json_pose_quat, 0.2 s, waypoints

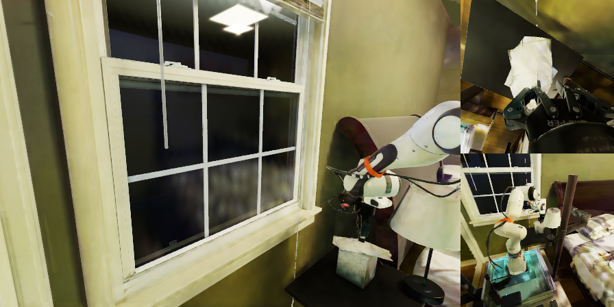R 497 -436 151, 0 0 -100, 43 -90 0, 41. Camera 218 551 684, 74 -65 -20, -66 -75 1
{"arm": {"position": [0.497, -0.436, 0.151], "rotation": [0.002, -0.975, -0.223, 0.000], "gripper": 0.041}}

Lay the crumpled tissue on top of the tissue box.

{"arm": {"position": [0.497, -0.435, 0.169], "gripper": 0.047}}
